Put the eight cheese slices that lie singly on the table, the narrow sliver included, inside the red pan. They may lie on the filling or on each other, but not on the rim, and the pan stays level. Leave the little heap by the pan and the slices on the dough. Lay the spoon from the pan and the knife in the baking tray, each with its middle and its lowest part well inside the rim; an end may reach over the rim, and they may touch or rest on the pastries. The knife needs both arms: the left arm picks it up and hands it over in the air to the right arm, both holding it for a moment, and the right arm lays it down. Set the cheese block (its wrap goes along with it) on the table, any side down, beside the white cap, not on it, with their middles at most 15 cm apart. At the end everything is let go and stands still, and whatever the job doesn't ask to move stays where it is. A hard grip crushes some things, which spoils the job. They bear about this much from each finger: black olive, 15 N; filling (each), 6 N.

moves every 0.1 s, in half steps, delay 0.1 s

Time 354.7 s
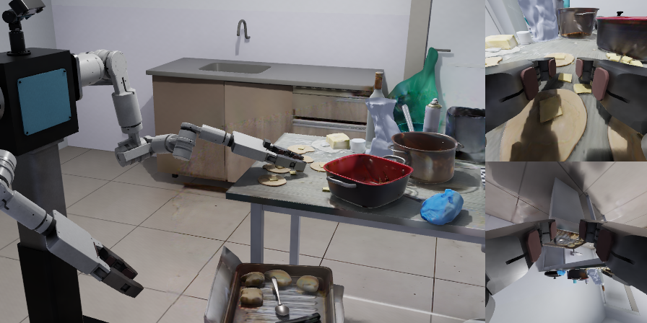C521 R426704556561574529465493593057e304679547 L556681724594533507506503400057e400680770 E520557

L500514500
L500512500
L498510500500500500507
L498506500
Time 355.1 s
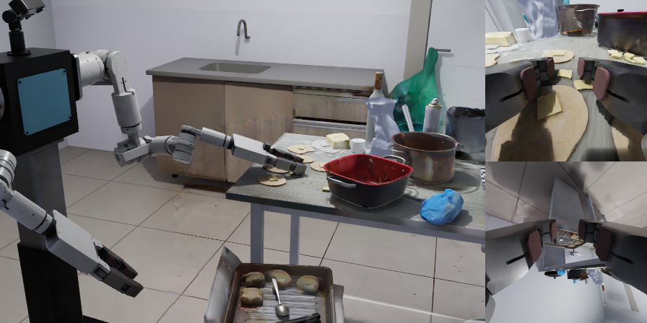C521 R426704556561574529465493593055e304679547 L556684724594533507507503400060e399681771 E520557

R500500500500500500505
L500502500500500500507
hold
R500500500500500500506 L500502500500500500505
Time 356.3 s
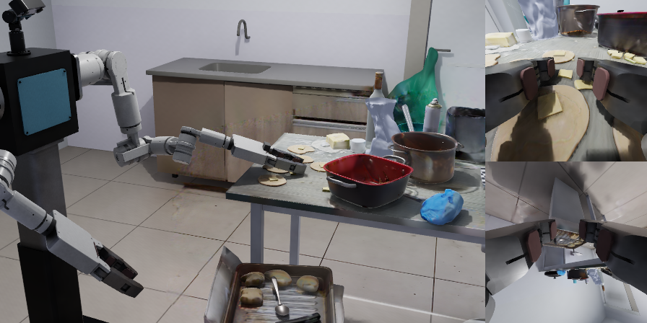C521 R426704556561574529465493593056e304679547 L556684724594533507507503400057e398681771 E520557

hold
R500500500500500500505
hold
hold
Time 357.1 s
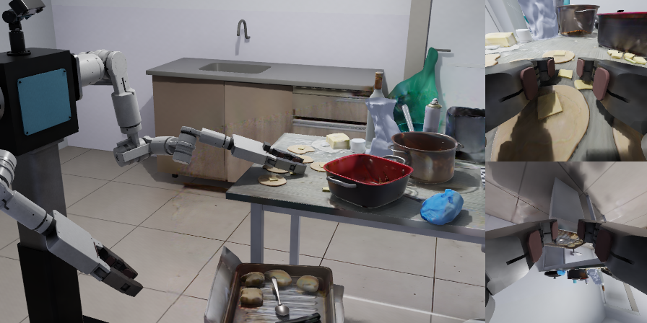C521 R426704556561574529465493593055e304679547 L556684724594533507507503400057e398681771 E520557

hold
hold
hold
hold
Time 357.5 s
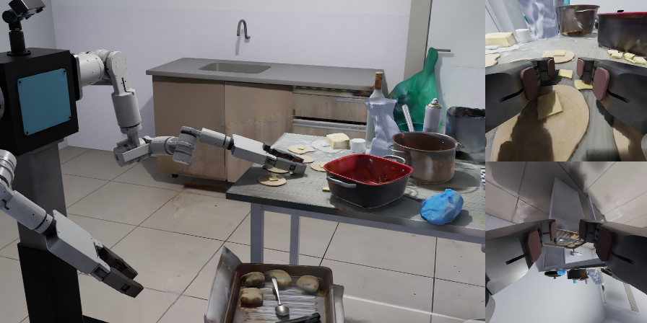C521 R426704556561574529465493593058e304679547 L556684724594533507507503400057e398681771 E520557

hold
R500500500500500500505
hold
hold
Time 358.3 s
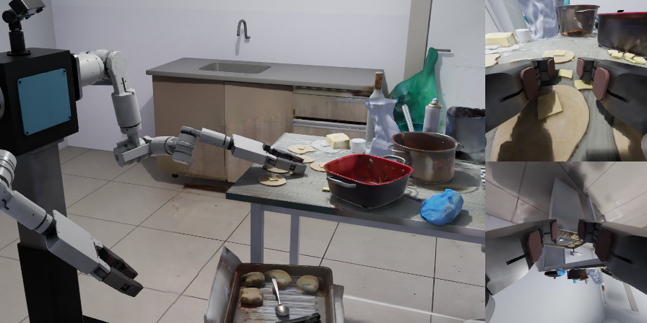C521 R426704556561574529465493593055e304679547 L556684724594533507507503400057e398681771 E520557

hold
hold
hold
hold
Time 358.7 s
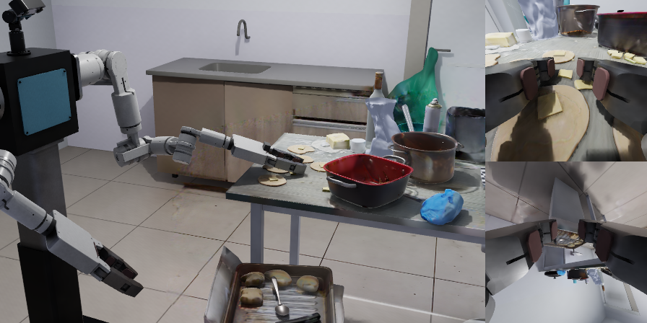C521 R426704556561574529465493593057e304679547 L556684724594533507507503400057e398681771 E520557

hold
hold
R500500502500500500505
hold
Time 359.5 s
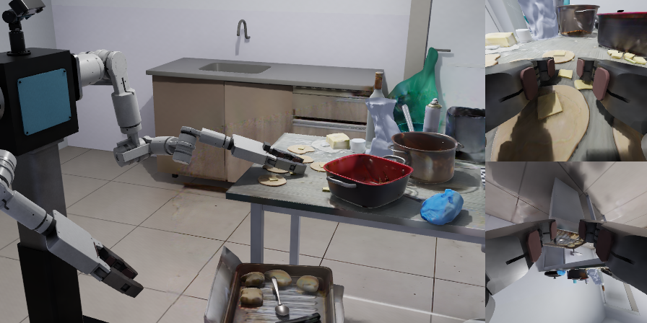C521 R426704556561574529465493593055e304679547 L556684724594533507507503400057e398681771 E520557

R500500500500500500506
hold
hold
R500502500500500500505
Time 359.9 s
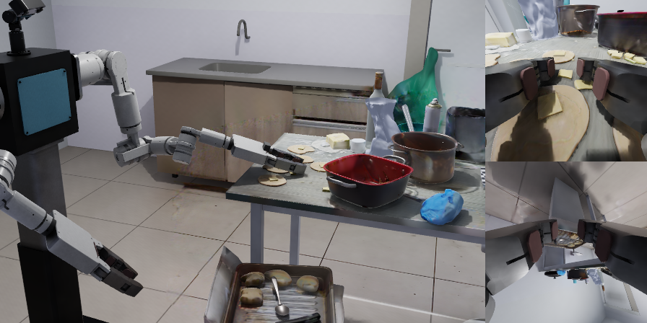C521 R426704556561574529465493593055e304679547 L556684724594533507507503400057e398681771 E520557

L500500500500500500477
L500500500500500500477
L500500500500500500506
hold
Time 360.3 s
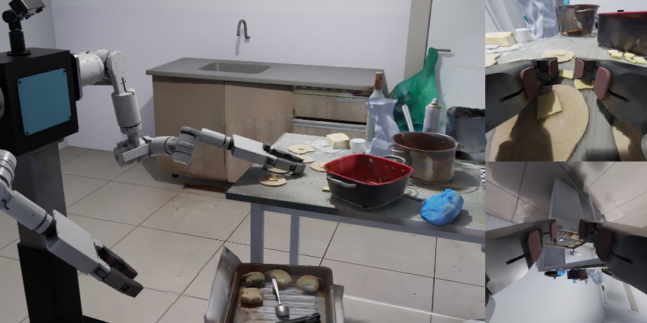C521 R426704556561574529465493593058e304679547 L556684724594533507506503400035e398681771 E520557

hold
L500500500500500500505
hold
hold
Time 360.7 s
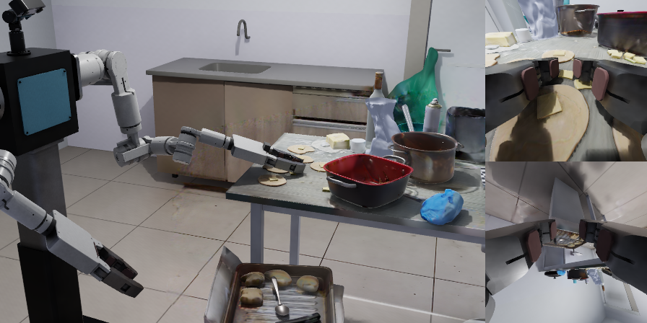C521 R426704556561574529465493593056e304679547 L556684724594533507506503400035e398681771 E520557

hold
hold
hold
hold
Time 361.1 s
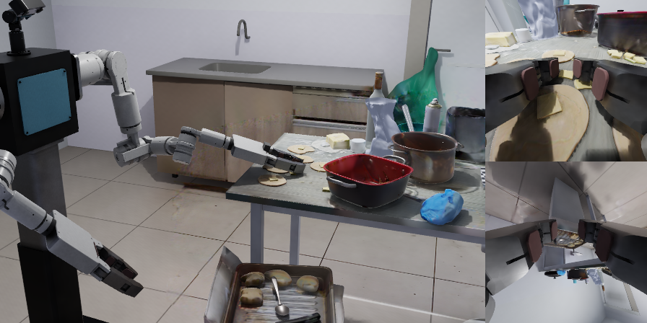C521 R426704556561574529465493593054e304679547 L556684724594533507506503400035e398681771 E520557

R500500500500500500505
hold
hold
R500500500500500500506
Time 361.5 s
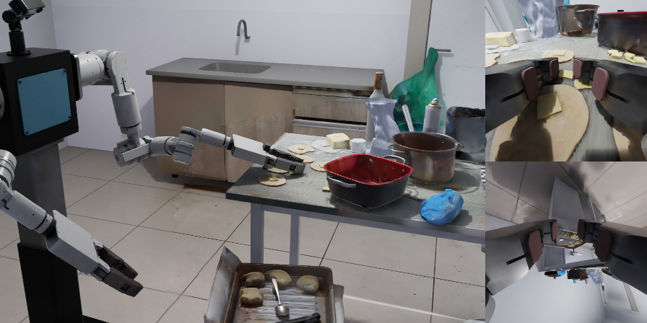C521 R426704556561574529465493593055e304679547 L556684724594533507506503400035e398681771 E520557

hold
hold
R500500500500500500506
hold
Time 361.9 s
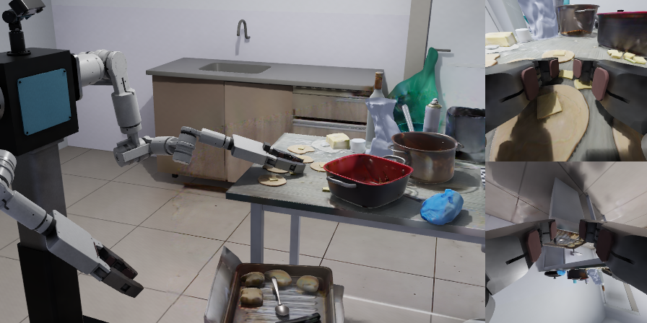C521 R426704556561574529465493593058e304679547 L556684724594533507506503400035e398681771 E520557

hold
R500500500500500500505
hold
hold
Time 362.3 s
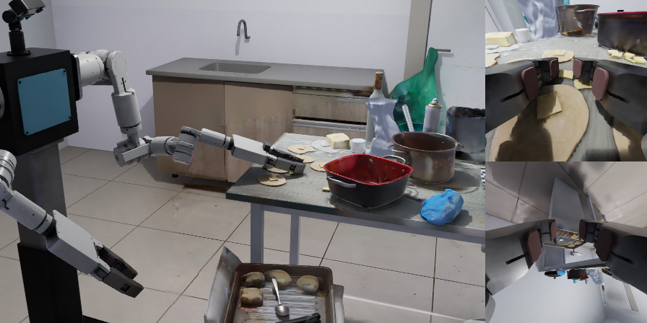C521 R426704556561574529465493593056e304679547 L556684724594533507506503400035e398681771 E520557

hold
hold
hold
hold
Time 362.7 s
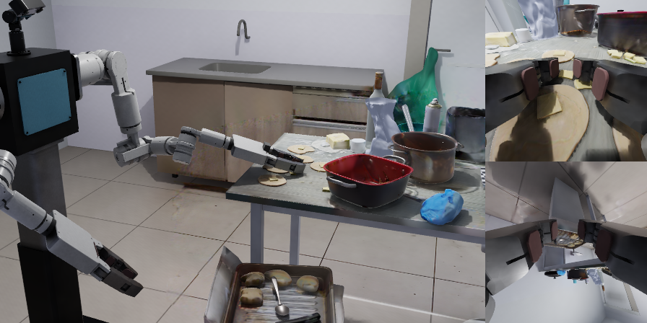C521 R426704556561574529465493593055e304679547 L556684724594533507506503400035e398681771 E520557

hold
hold
hold
hold
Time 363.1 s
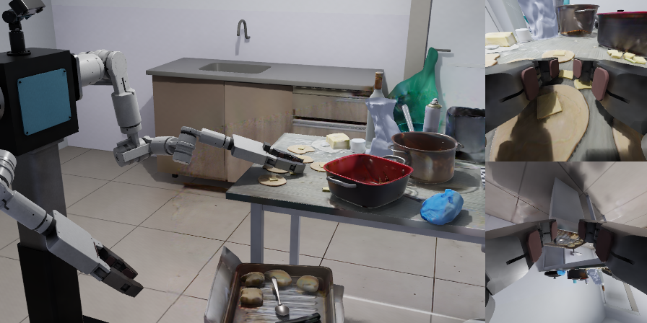C521 R426704556561574529465493593057e304679547 L556684724594533507506503400035e398681771 E520557

hold
hold
R500500500500500500505
hold
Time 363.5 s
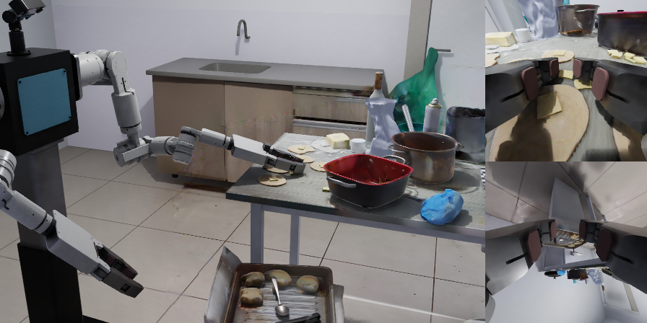C521 R426704556561574529465493593057e304679547 L556684724594533507506503400035e398681771 E520557

hold
R500500500500500500506
hold
hold
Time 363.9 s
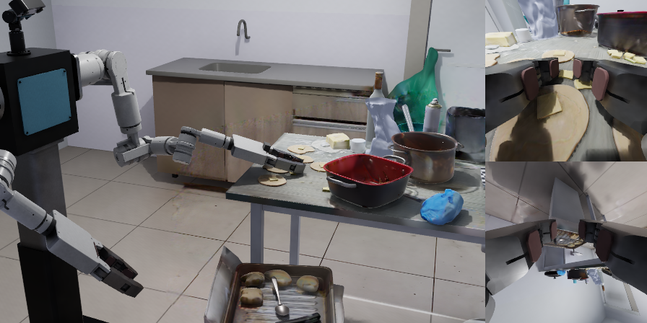C521 R426704556561574529465493593055e304679547 L556684724594533507506503400035e398681771 E520557

R500500500500500500506
hold
L504490498
R500500500500500500506 L508480496
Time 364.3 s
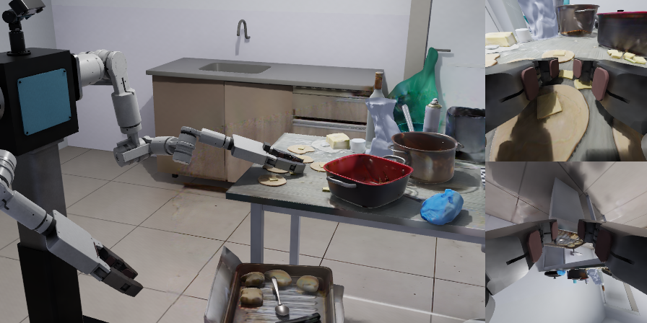C521 R426704556561574529465493593056e304679547 L556684724594533507507503400035e399681770 E520557

L516466493
L521456489
R500500500500500500505 L523456487
L521460487
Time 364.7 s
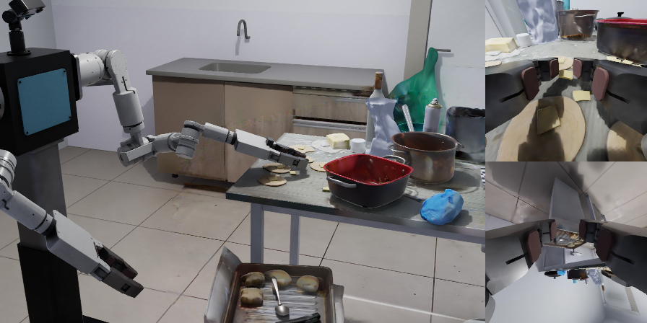C521 R426704556561574529465493593058e304679547 L559678723594533508507503400035e403679768 E520557

L514476493
L504490498
hold
hold
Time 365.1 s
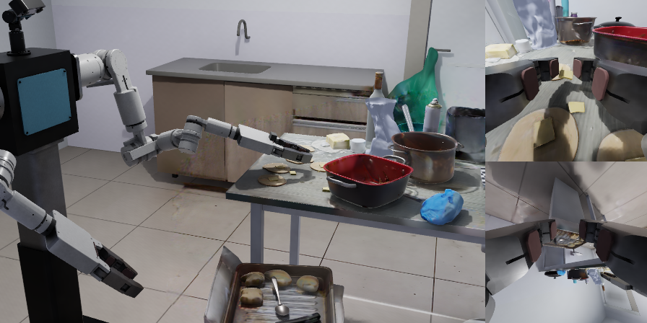C521 R426704556561574529465493593056e304679547 L562673722594533508507503400035e407677766 E520557

hold
hold
hold
hold
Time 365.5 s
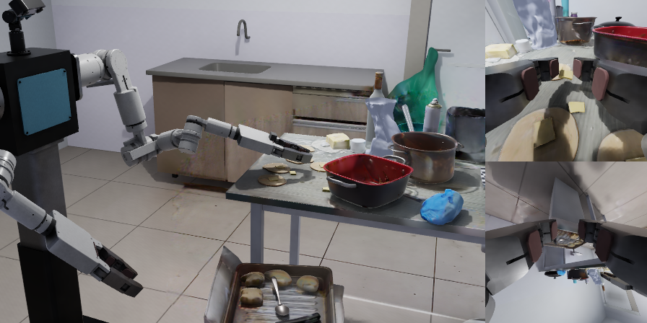C521 R426704556561574529465493593054e304679547 L562673722594533508507503400035e407677766 E520557

R500500500500500500506
hold
hold
R500500500500500500506
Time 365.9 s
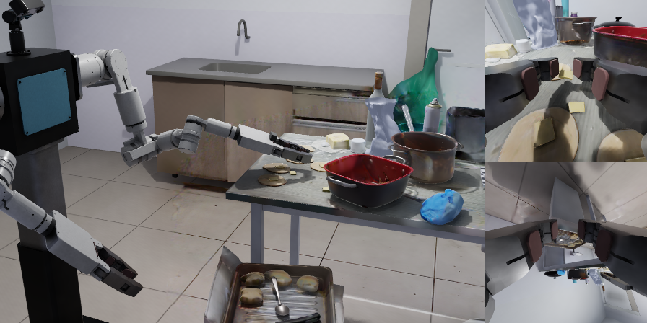C521 R426704556561574529465493593056e304679547 L562673722594533508507503400035e407677766 E520557

hold
hold
R500502500500500500505
hold
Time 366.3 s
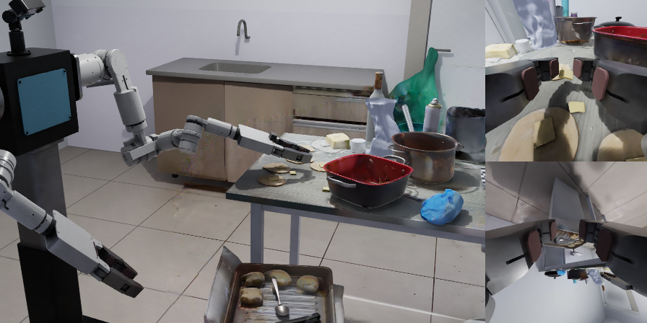C521 R426704556561574529465493593058e304679547 L562673722594533508507503400035e407677766 E520557

hold
hold
hold
hold
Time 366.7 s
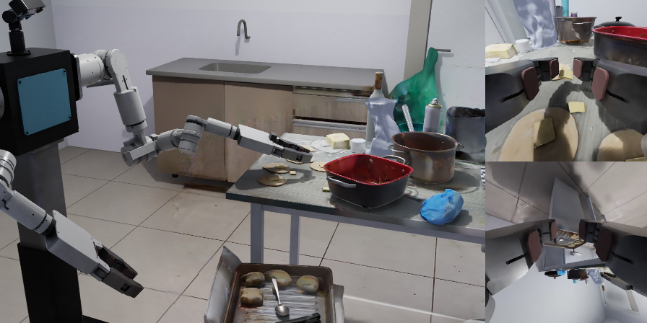C521 R426704556561574529465493593055e304679547 L562673722594533508507503400035e407677766 E520557

hold
hold
hold
hold
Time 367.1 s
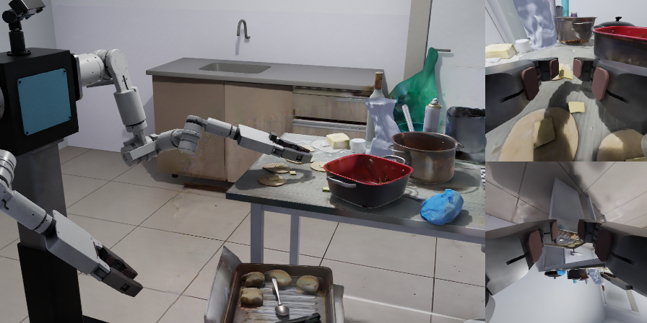C521 R426704556561574529465493593054e304679547 L562673722594533508507503400035e407677766 E520557

hold
hold
hold
R500500500500500500505
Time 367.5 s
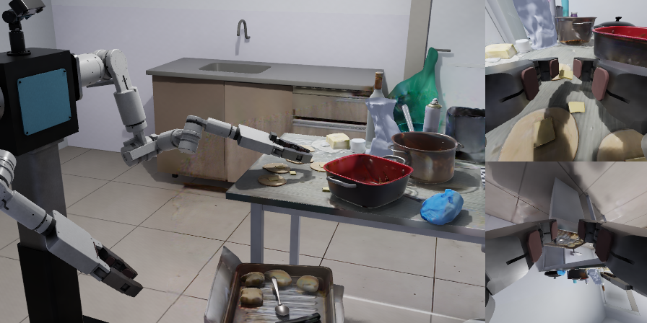C521 R426704556561574529465493593056e304679547 L562673722594533508507503400035e407677766 E520557

hold
hold
R500500500500500500505
hold
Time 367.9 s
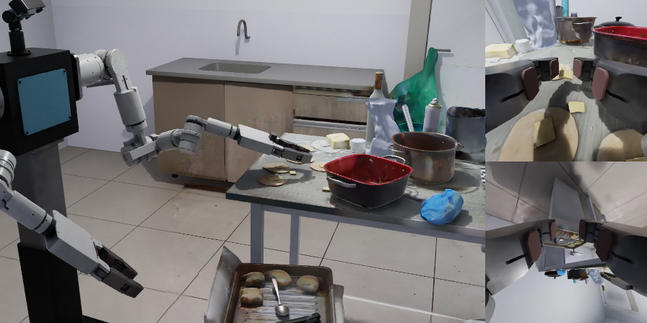C521 R426704556561574529465493593058e304679547 L562673722594533508507503400035e407677766 E520557

hold
R500500500500500500506
hold
hold
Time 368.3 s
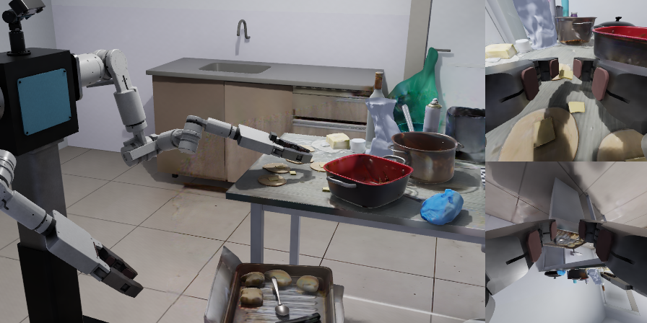C521 R426704556561574529465493593054e304679547 L562673722594533508507503400035e407677766 E520557

R500500500500500500506
hold
hold
R500500500500500500505
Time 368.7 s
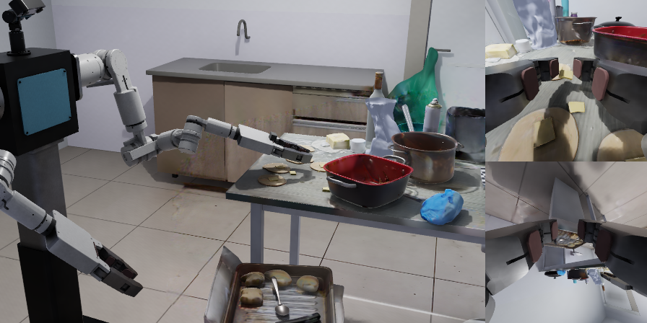C521 R426704556561574529465493593056e304679547 L562673722594533508507503400035e407677766 E520557

hold
hold
hold
hold
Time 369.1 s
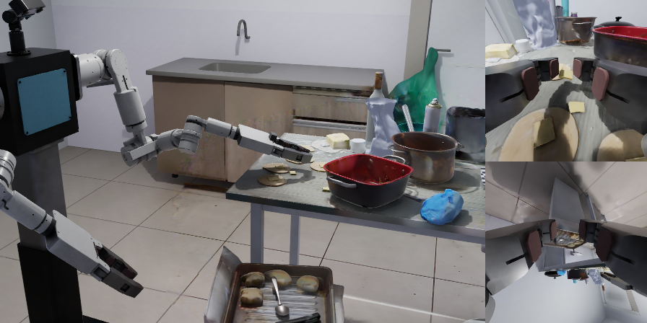C521 R426704556561574529465493593058e304679547 L562673722594533508507503400035e407677766 E520557

hold
hold
hold
hold
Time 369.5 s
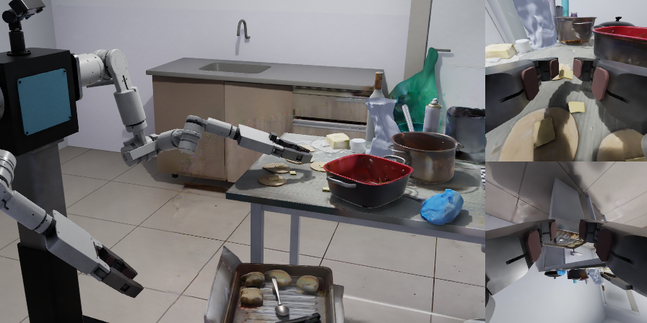C521 R426704556561574529465493593056e304679547 L562673722594533508507503400035e407677766 E520557

hold
hold
hold
hold
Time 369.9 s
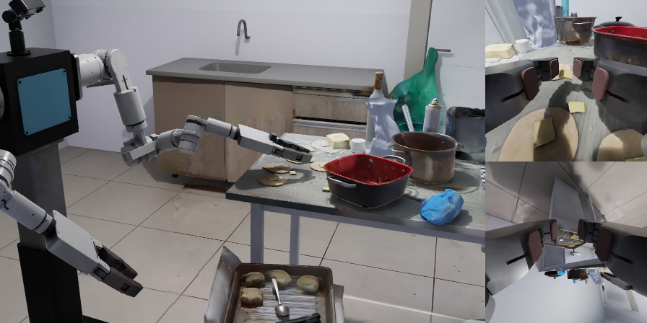C521 R426704556561574529465493593055e304679547 L562673722594533508507503400035e407677766 E520557

hold
hold
hold
R500500500500500500505
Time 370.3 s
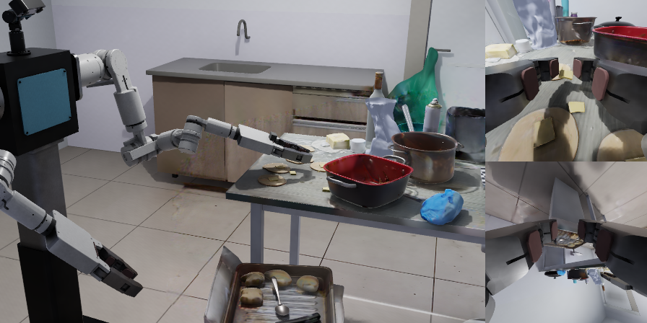C521 R426704556561574529465493593056e304679547 L562673722594533508507503400035e407677765 E520557

L503492490
L507484480500500504500
R500500500500500500506 L515460455498502506500
L524438433498502506500
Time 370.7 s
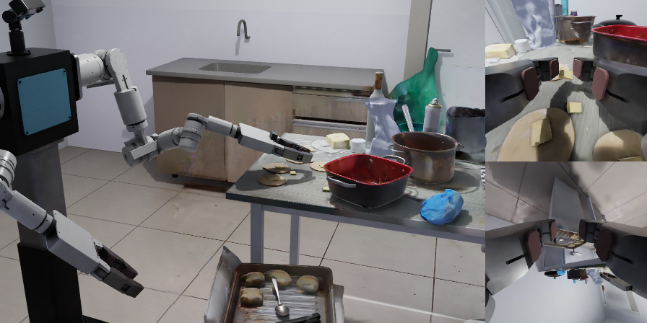C521 R426704556561574529465493593058e304679547 L562672720593535508507504400035e410675762 E520557

L529424418498504506500
R500500500500500500506 L531420410498508506500
L537422408498510506500
L541426408498510506500
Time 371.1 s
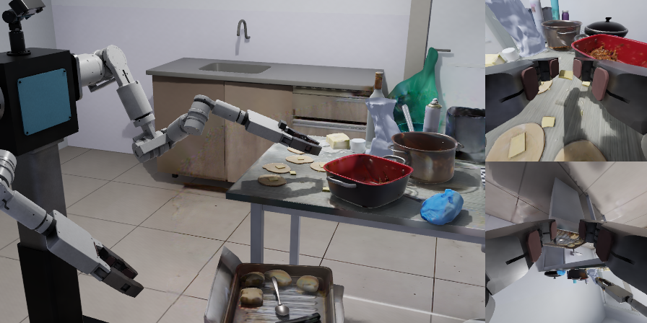C521 R426704556561574529465493593055e304679547 L568658703591540504503503400035e423665748 E520557

R500500500500500500506 L557456411498518506500
L573488412500524506500
L582526433500526506500
L585542443500530504500
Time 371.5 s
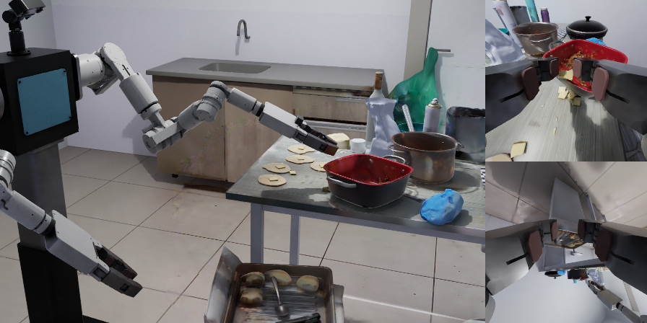C521 R426704556561574529465493593055e303679547 L581653681589545489487503401035e435651741 E520557

L585554453502530502500
L587554452500528502500
L579550457500524504500
L572544461500522502500
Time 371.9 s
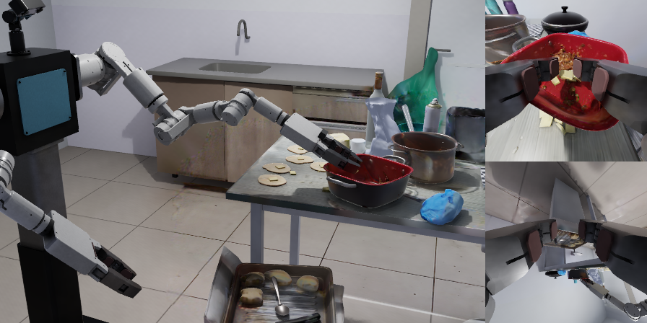C521 R425704555561574529465493593057e303679547 L598665668583547470464503407035e443642746 E520557

L552526475500516502500
L533516490502508502500
L516500493
L504500498
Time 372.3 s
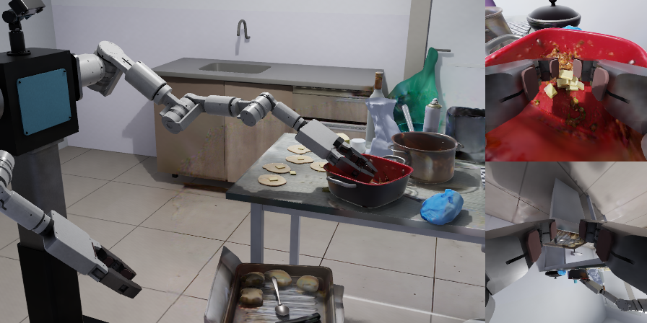C521 R425704555561574528465493594057e303679547 L608671664579549462455503411035e449630745 E520557

hold
R500500500500500500505
hold
hold
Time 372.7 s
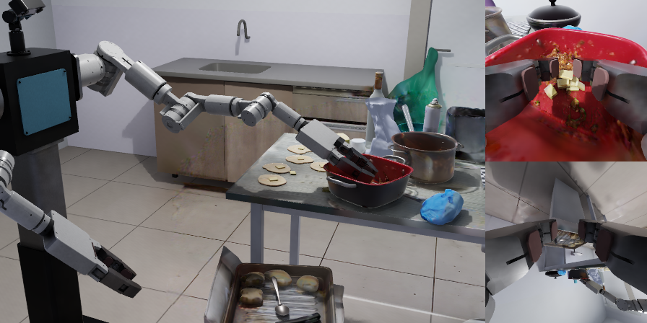C521 R425704555561574528465493594054e303679547 L608671663579549462455503411035e449630745 E520557

R500500500500500500506
hold
hold
R500500500500500500505
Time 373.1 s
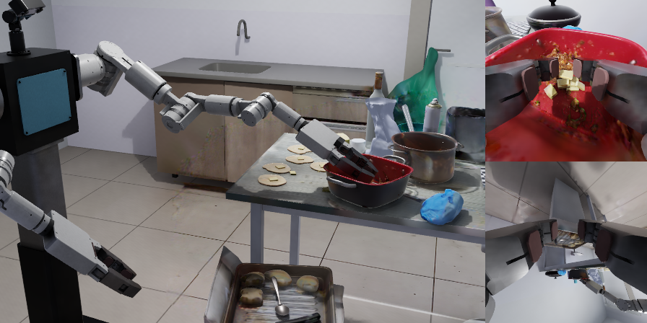C521 R425704555561574528465493594056e303679547 L608671663579549462455503411035e449630745 E520557

hold
hold
R500502500500500500506
hold
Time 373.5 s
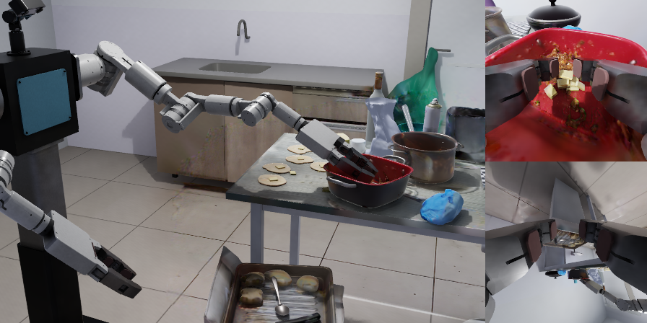C521 R425704555561574529465493594058e303679547 L608671663579549462455503411035e449630745 E520557

hold
R500500500500500500506
hold
hold
